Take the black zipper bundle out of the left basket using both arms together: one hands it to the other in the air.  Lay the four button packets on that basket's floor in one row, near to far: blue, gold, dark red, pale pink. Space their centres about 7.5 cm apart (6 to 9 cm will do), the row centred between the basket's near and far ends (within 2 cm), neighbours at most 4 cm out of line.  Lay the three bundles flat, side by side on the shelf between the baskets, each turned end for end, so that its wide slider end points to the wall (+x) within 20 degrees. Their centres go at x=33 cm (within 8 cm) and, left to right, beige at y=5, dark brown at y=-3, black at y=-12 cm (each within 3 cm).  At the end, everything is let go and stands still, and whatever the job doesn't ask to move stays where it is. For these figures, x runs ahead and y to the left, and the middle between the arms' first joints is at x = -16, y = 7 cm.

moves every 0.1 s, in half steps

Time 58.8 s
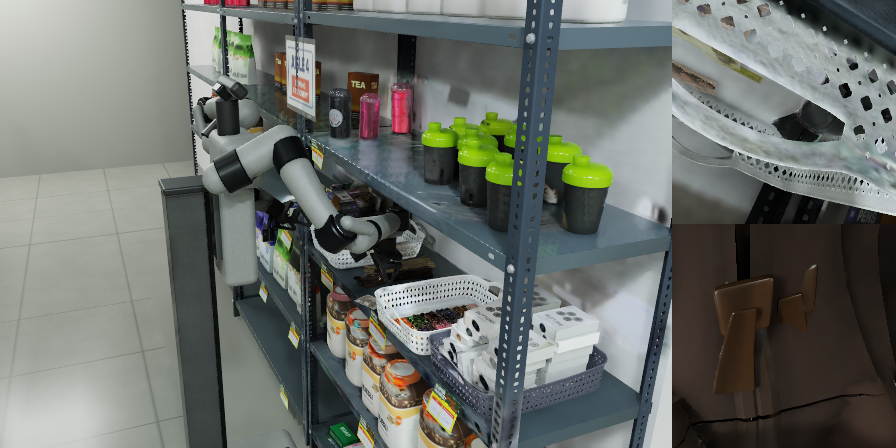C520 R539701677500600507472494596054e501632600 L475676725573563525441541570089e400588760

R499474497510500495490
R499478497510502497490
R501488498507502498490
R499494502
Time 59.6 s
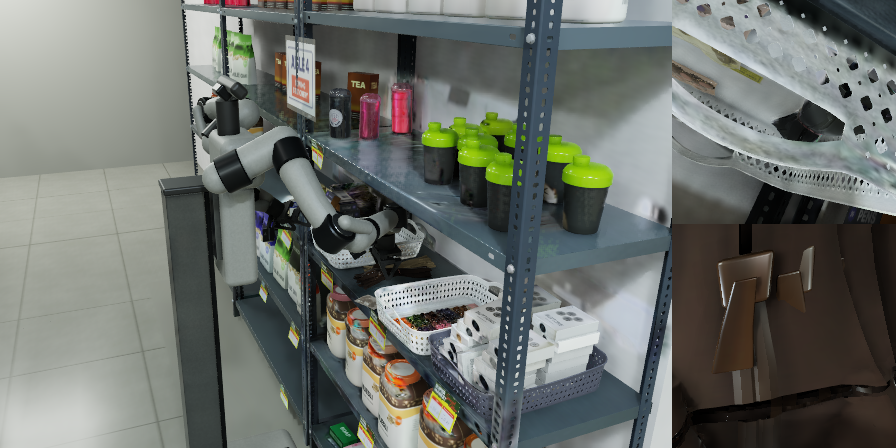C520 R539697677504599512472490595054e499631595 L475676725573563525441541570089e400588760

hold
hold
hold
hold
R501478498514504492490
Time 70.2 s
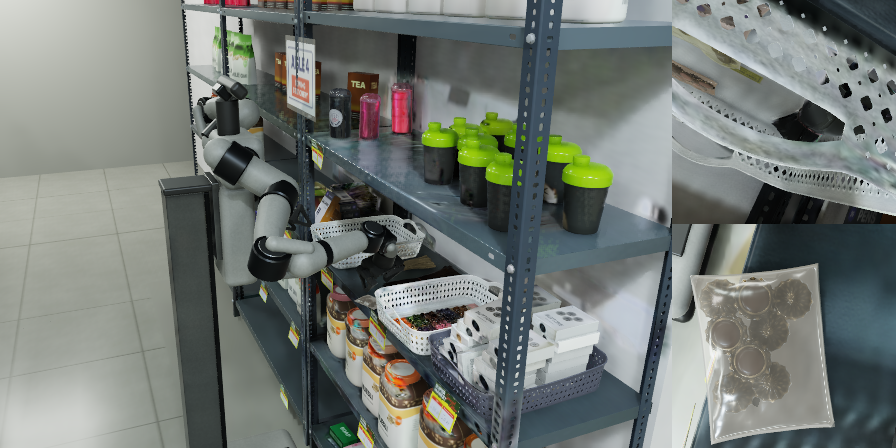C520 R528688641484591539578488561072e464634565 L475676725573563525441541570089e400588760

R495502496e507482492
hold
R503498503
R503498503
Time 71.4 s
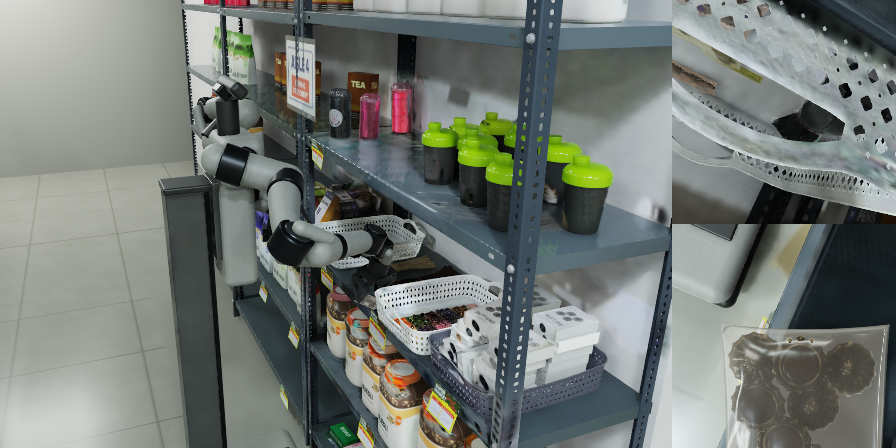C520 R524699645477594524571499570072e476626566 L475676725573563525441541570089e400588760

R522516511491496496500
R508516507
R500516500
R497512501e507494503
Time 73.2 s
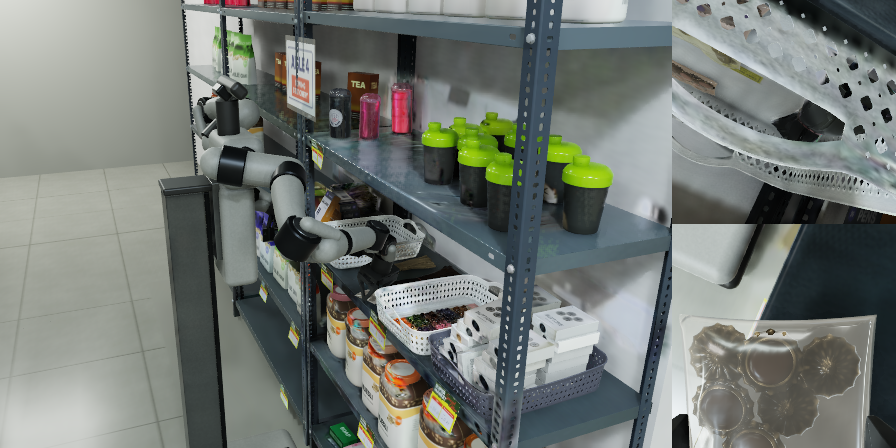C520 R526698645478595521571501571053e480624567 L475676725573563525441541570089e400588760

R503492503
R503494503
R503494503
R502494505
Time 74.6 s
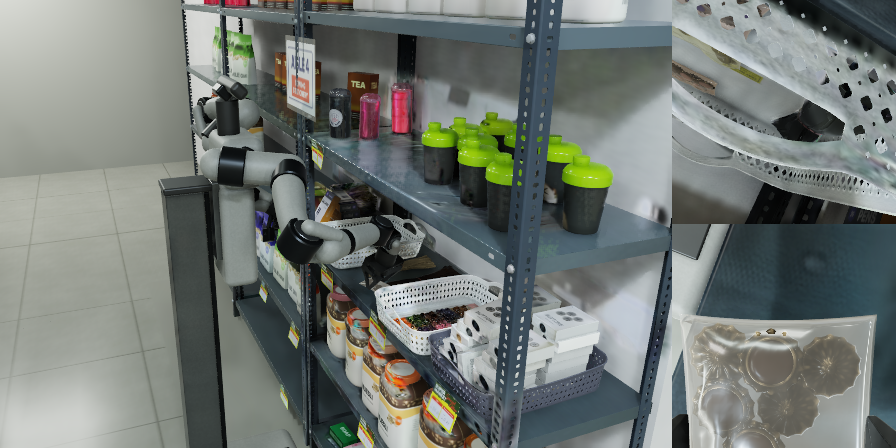C520 R531691654479591535574492566053e481627570 L475676725573563525441541570089e400588760

R538454568524510494490
R529462563521508495490
R516478541514506497490
R515482543510508491490
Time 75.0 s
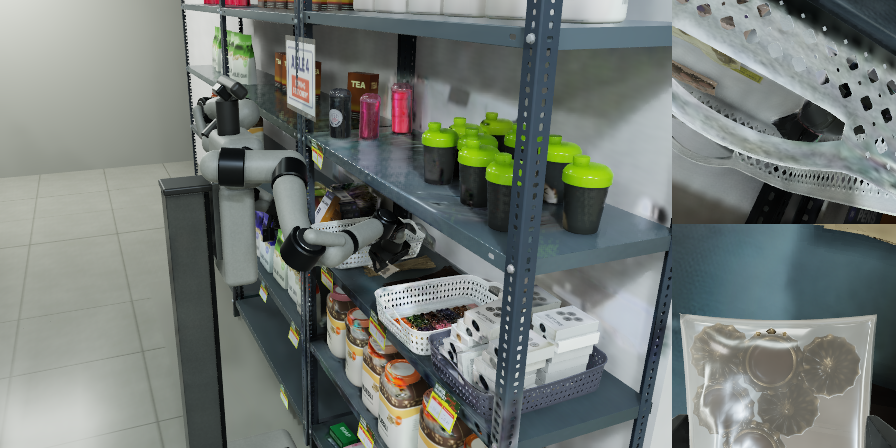C520 R536685664485587546578482560053e482632574 L475676725573563525441541570089e400588760

R515482555508510484490e510512517
R514474574510508480490e514516525
R517470571507510477490
R519472572508512475490
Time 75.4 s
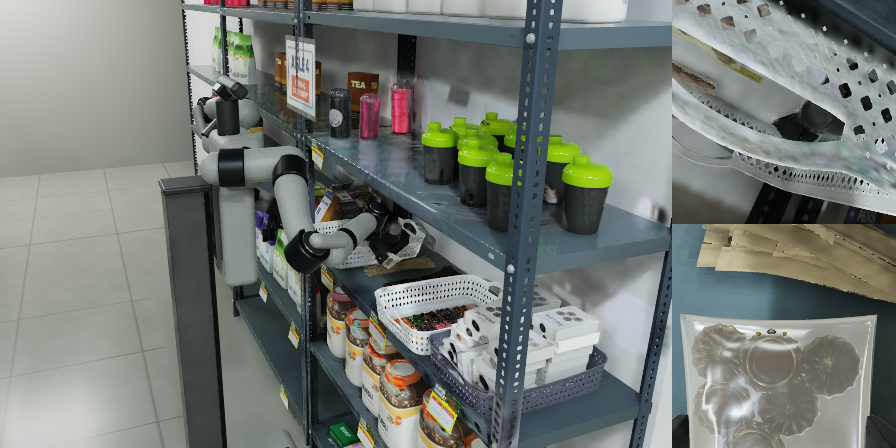C520 R539682677501586550579468553053e484636579 L475676725573563525441541570089e400588760

R512474573508510475490
R512474573507512477490
R514472574507512477490
R513472576507510477490e526512549
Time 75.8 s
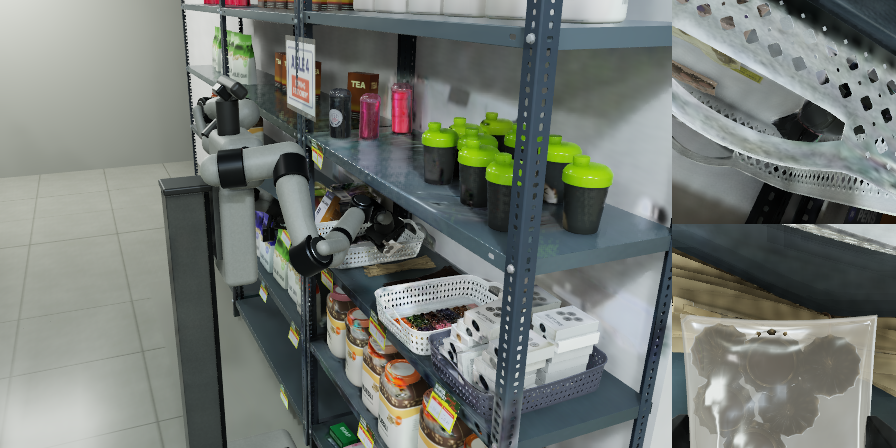C520 R541678692519583553576454545053e487642588 L475676725573563525441541570089e400588760

R511478575504510484490e532506556
R513484572501510487490
R509484575500510489490
R502488550502504494490
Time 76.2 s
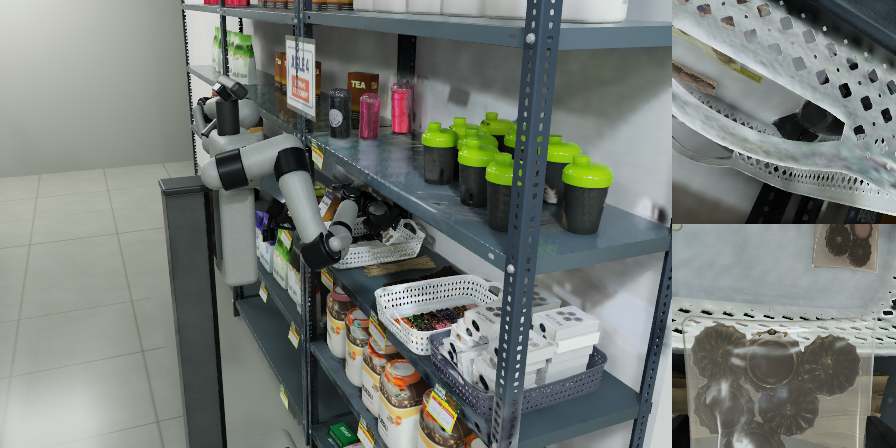C520 R542675706528581552575448540053e492644600 L475676725573563525441541570089e400588760

R500490549501504498490
R501498558498508499490
R488498579497506501490
R493494555
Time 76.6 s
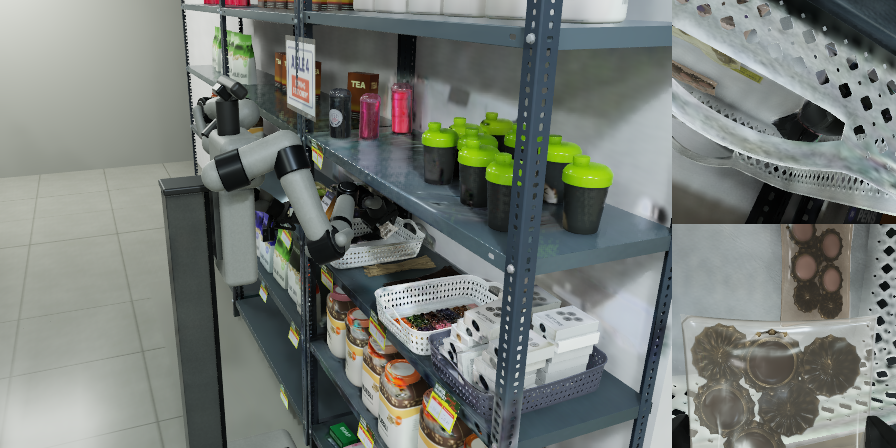C520 R542675716532581550577447537053e495645611 L475676725573563525441541570089e400588760

R497496552499504502490
R498506559496508505490
R486508568495506507490
R489514556494504515490
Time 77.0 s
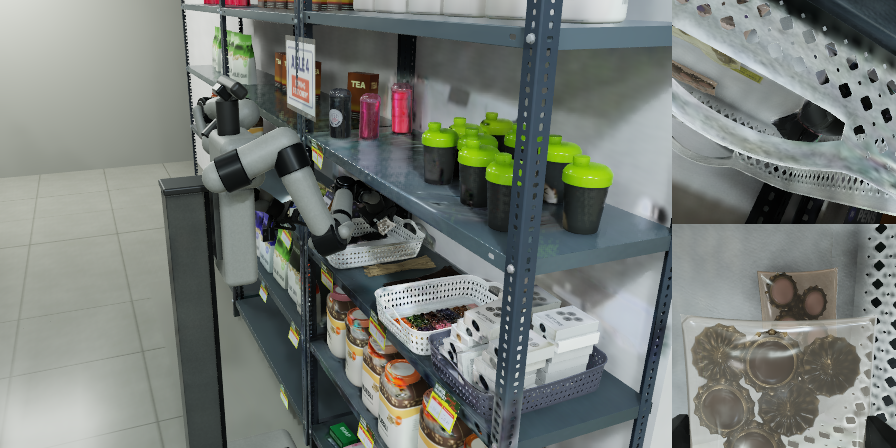C520 R541676727532582547579450534053e497645623 L475676725573563525441541570089e400588760

R495534539490502524490
R496554520489502534490
R496556509487500538490
R493558508487498538490
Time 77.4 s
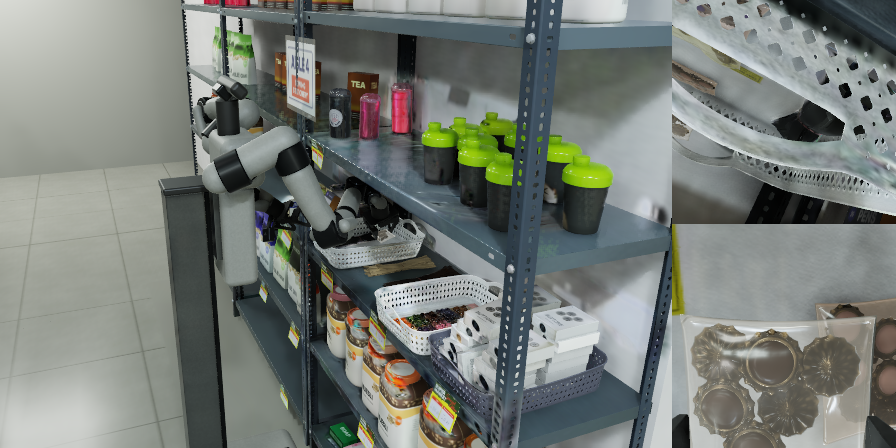C520 R541688731512592538590474535053e497644634 L475676725573563525441541570089e400588760

R492554510488496536490
R493548508492496527490
R494540509495498517490
R493524508497498512490
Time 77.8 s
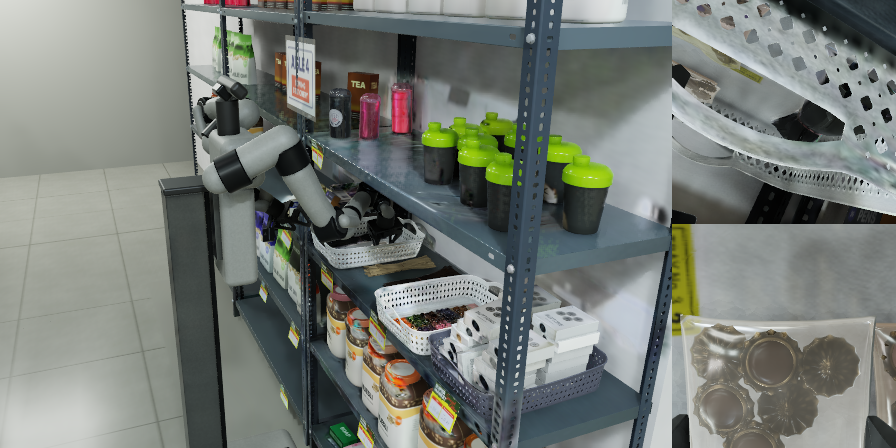C520 R541696732498594533593490536053e497642640 L475676725573563525441541570089e400588760

R491518505500498506490
R492520503
R495520502
R498516499
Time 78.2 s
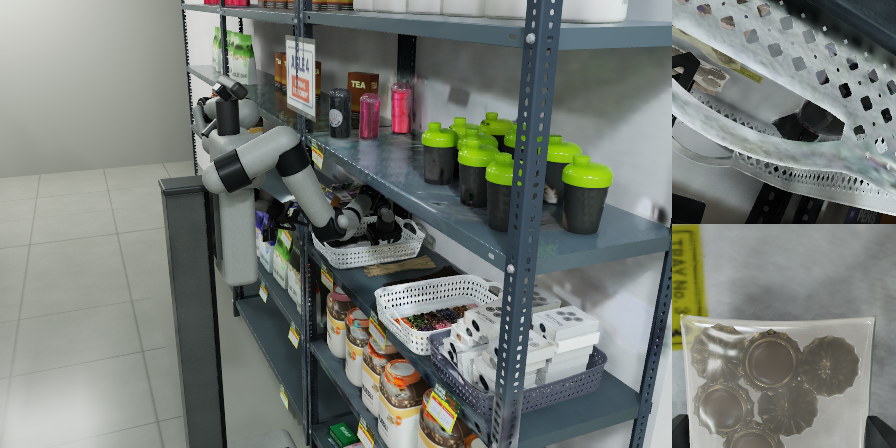C520 R540700732494595532593493537053e497643642 L475676725573563525441541570089e400588760

R499504502502498501514
R499502504502498501510
R499502502502498501508
hold
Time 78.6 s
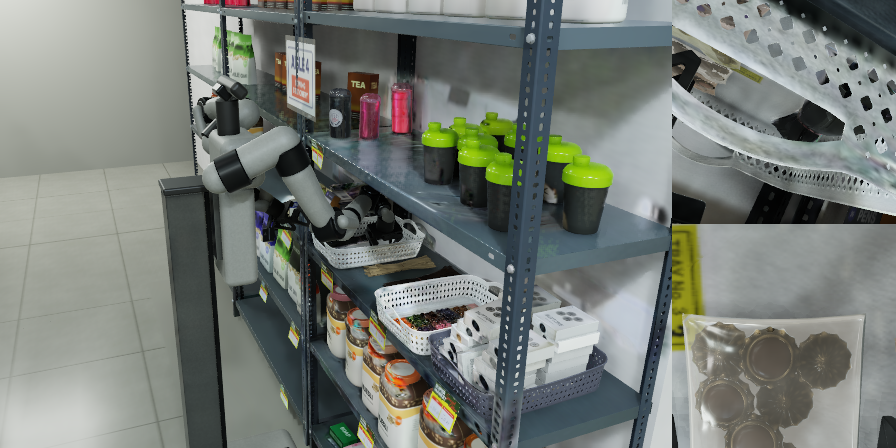C520 R540700733494594532593493537062e497643642 L475676725573563525441541570089e400588760

hold
hold
R500490500
R500476500
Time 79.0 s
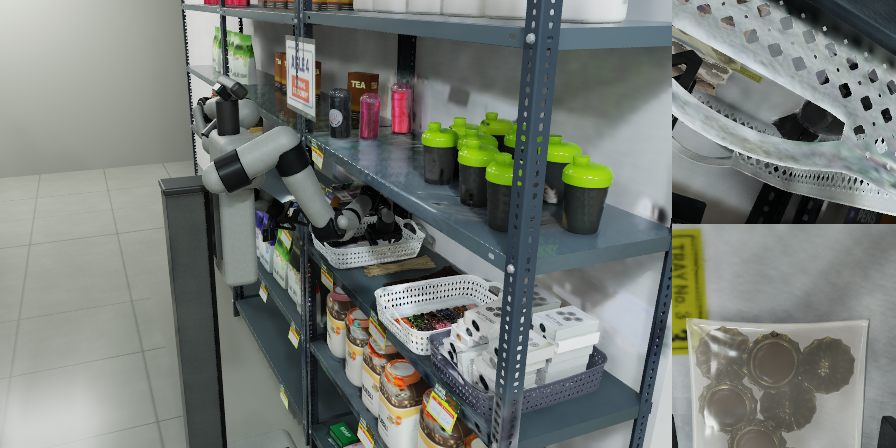C520 R540700733494594533592493538062e497643642 L475676725573563525441541570089e400588760

R500476500
R501478498
R497492497
R495498496
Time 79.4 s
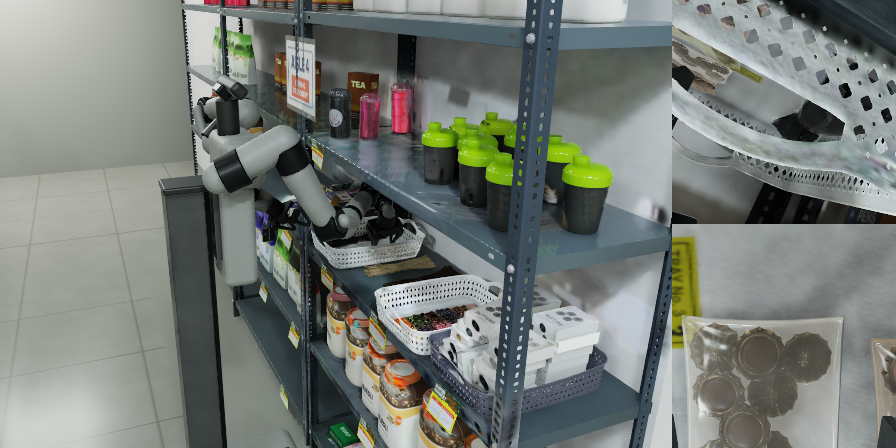C520 R541696733495594534592492538062e497642641 L475676725573563525441541570089e400588760

R495500496
R495500496
R495500496
R495500496
hold
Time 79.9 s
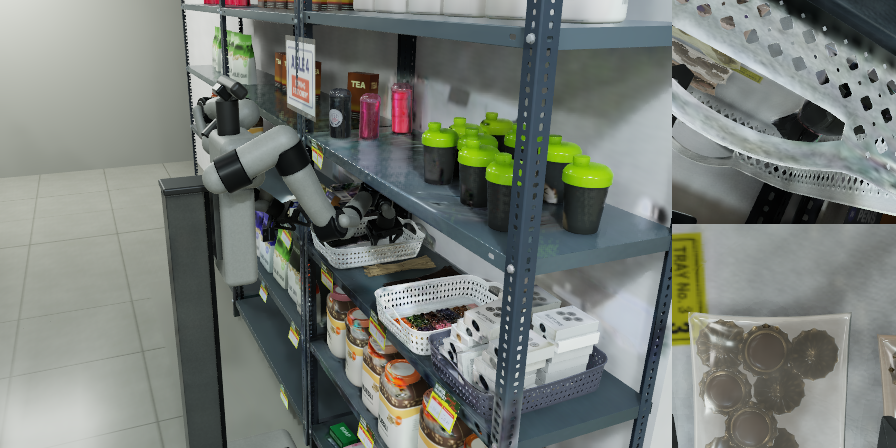C520 R540696733494594533592493537062e497642641 L475676725573563525441541570089e400588760

hold
hold
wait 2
R507472488510490491500
R512444475520480482500
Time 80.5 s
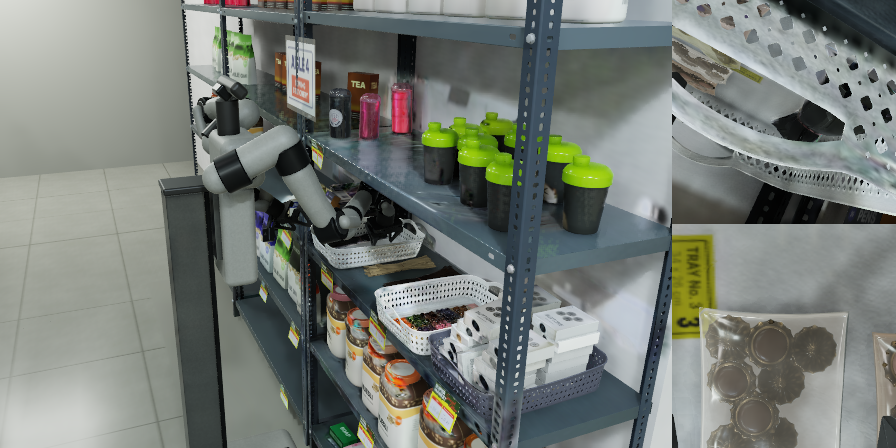C520 R540691732495593537590487542062e498643637 L475676725573563525441541570089e400588760

R518436464521476478500
R522442459521478478500
R522450455521474478500
R518456453521472480500
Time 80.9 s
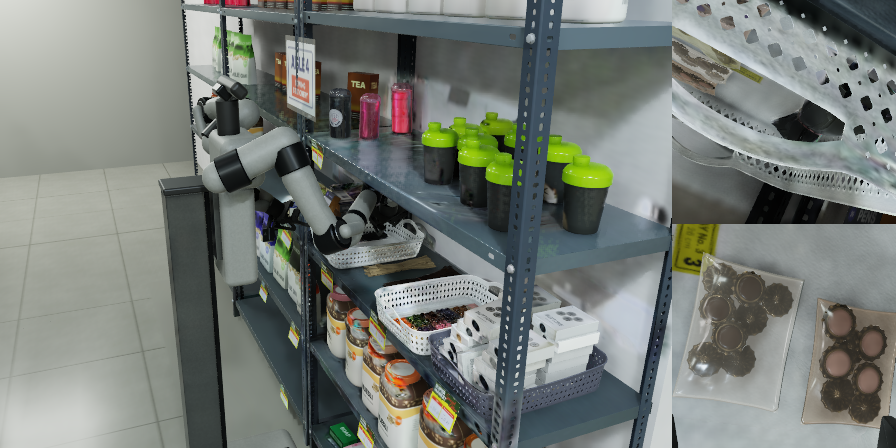C520 R543678725499586551577468555062e499643621 L475676725573563525441541570089e400588760

R516478442515470484500
R514492437511468487500
R512500432509466488495
R510500431507464488495
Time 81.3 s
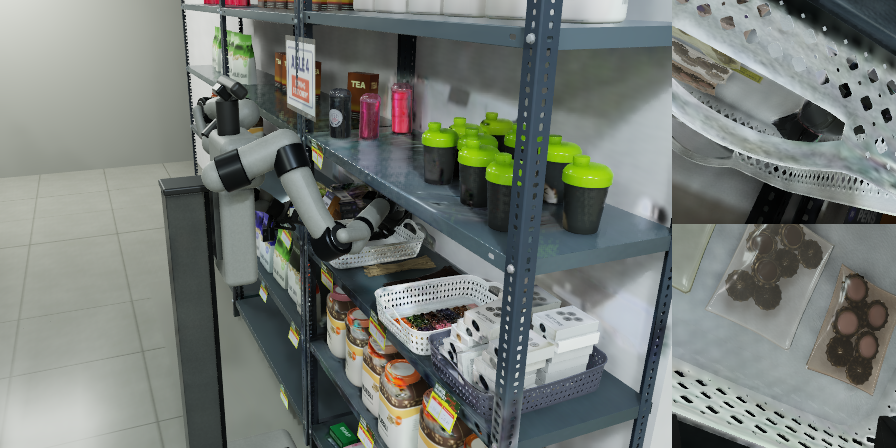C520 R545675712493582557558457570059e498641608 L475676725573563525441541570089e400588760

R510504437506464485500
R510508442507466483500
R510518452505470481500
R509522461507472477500
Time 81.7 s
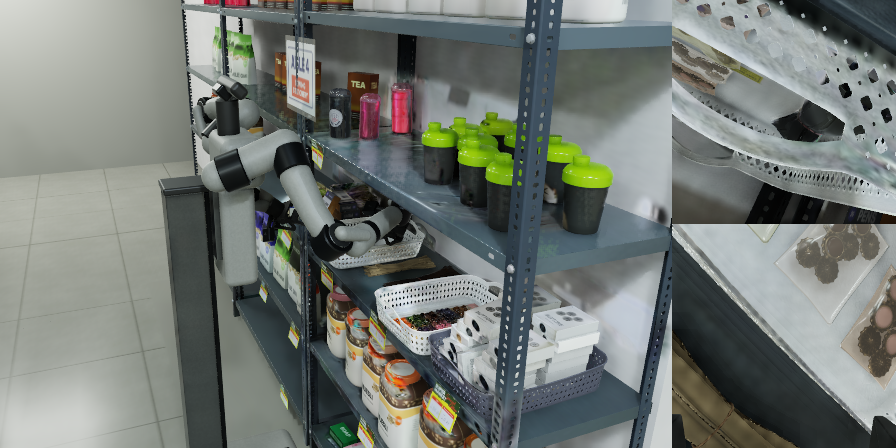C520 R545677702488581557532449580057e498638600 L475676725573563525441541570089e400588760

R506528468507472472500
R508528469505472472500
R505530472506474474500
R505526476506478479500
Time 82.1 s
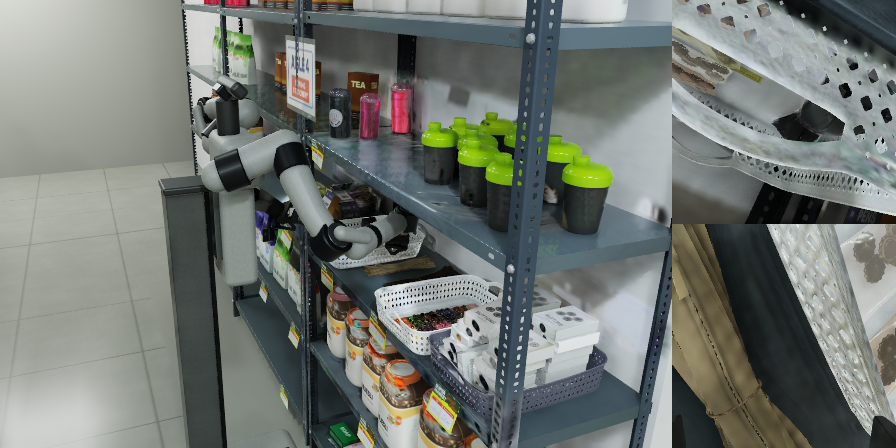C520 R546682696493581558505443582057e498637599 L475676725573563525441541570089e400588760

R504520480504484484500
R502516484503486488500
R503512486503486488500
R503512488504488489500
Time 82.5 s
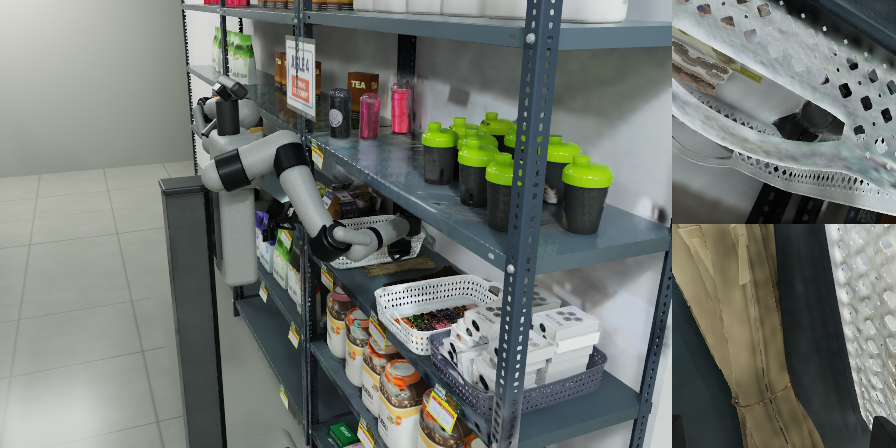C520 R546685693495582557491442581057e497638598 L475676725573563525441541570089e400588760

R501510492504488491500
R498510493502492494500
R500508494505492493500
R499508491506490491500
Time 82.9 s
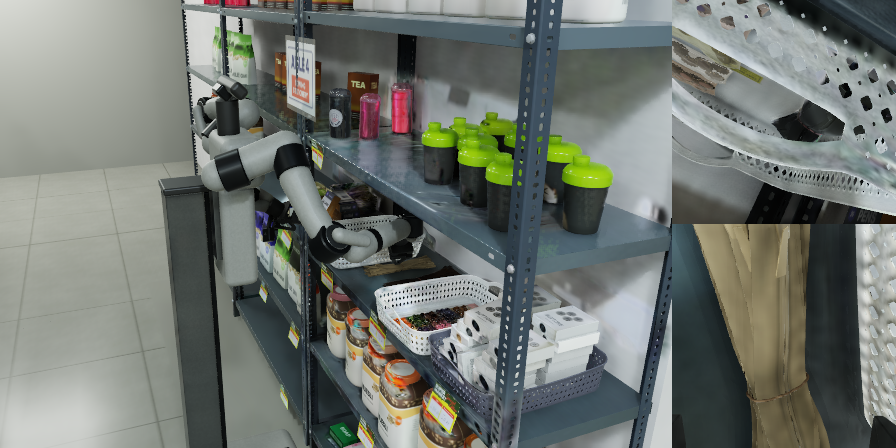C520 R547687691496582558483443580057e497638598 L475676725573563525441541570089e400588760

R496508494504492495500
R496502500
hold
hold
hold
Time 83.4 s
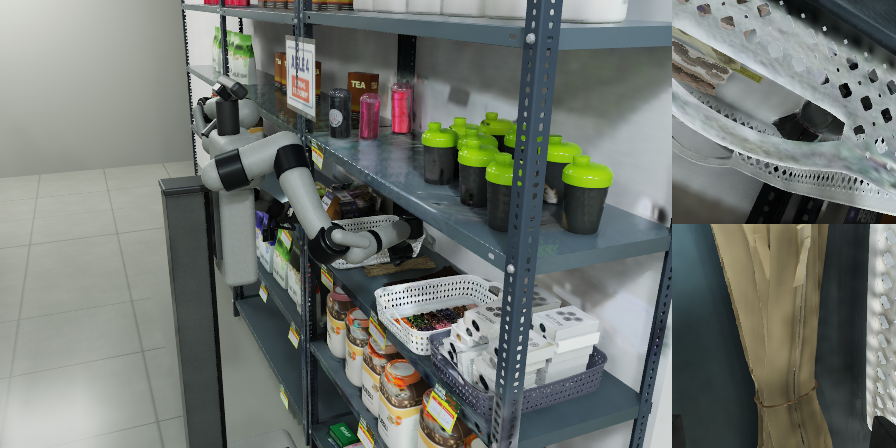C520 R546688690496581558481443580057e497639598 L475676725573563525441541570089e400588760

R499516519486496497500
R498536533470492495500
R497540542464490494500
R504532538464494492500
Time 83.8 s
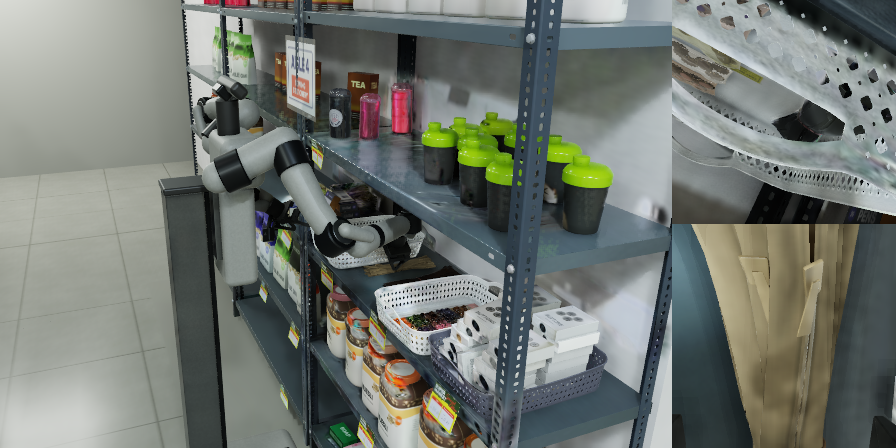C520 R545695696495591541475459588057e501638607 L475676725573563525441541570089e400588760

R507530526464496492500
R501526524465496495500
R503518514474498496500
R504510512484500498500
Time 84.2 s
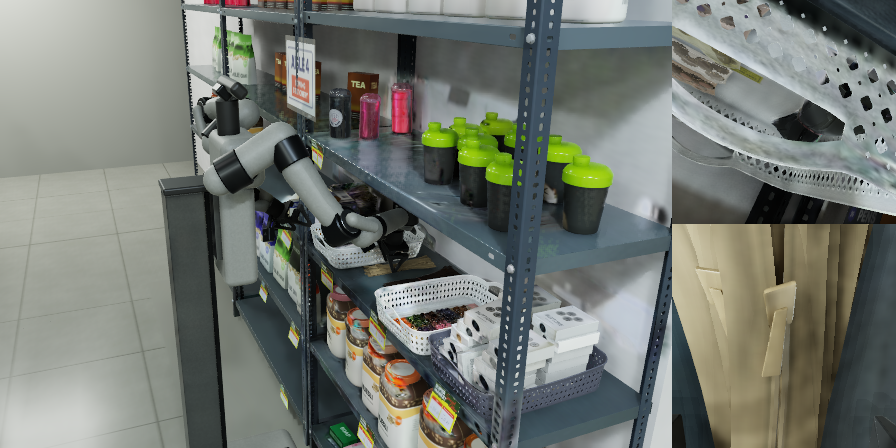C520 R545700700497598522471478593057e504635618 L475676725573563525441541570089e400588760

R505510504488502497492
R504514495486502497492
R501512496490500498491
R503508499493500497495
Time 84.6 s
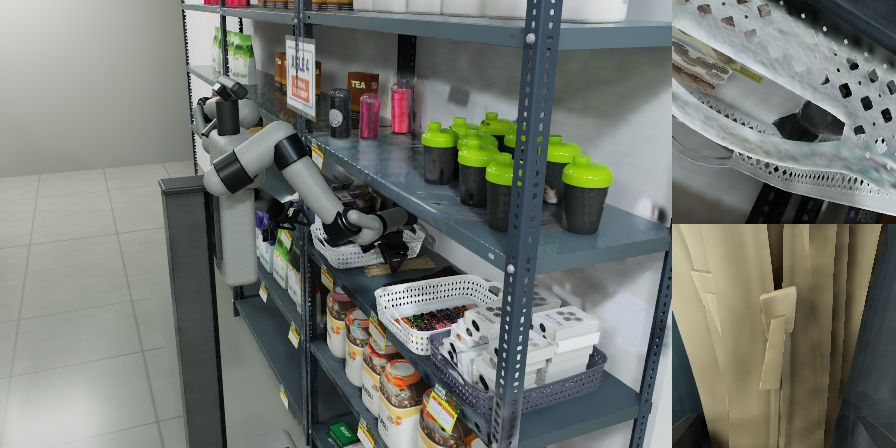C520 R545702700498599516471484594047e505635621 L475676725573563525441541570089e400588760

R503504497494502498460
R501502496496502499460
R501502496498502499461
R501502498498500499462
